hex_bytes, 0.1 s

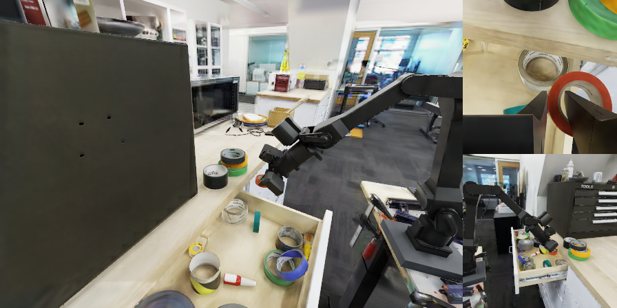R 112 355 522, -55 79 26, 34 -6 94, 12. Camera 383, 1 44 90, 100 -2 0

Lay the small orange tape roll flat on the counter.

8408CD7787F77F886AFFF
